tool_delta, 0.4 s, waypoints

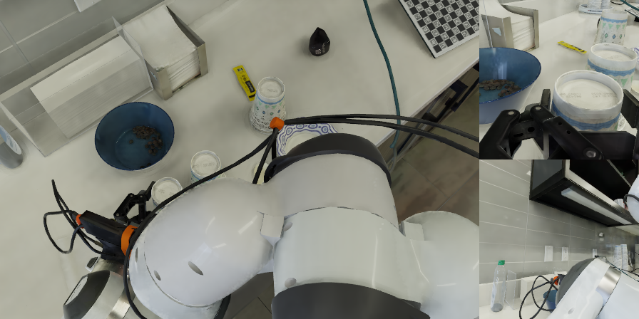R -138 790 323, 36 22 91, 93 -3 -36, 73. Camera 882, 0 89 45, 100 0 0

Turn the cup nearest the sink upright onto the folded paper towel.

R469491510503500503499
